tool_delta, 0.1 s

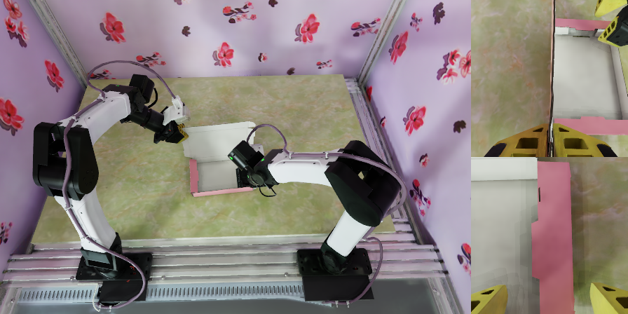R 52 813 449, -5 89 45, 99 0 12, 58. L -160 701 533, 71 70 4, 11 -6 -99, 1. Camera 848, -1 84 54, 100 1 0

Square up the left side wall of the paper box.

R500500500500500500501 L500507499504500504499
